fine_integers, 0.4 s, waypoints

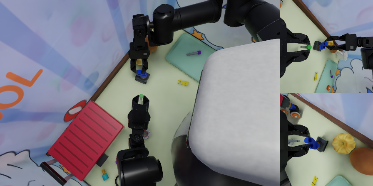R 360 -136 104, -20 29 -93, -78 -62 -3, 26. L 272 -28 136, 39 -69 -60, -87 -49 0, 18. Camera 200 85 871, 12 -17 -98, -82 -58 0
35996,-13562,10437,-26349,12694,4670,2553,27191,-2767,13608,21320,-12498,10611,1757

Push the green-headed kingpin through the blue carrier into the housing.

36035,-13569,10253,-26339,12686,4662,4054,27189,-2828,13592,21335,-12481,10605,333
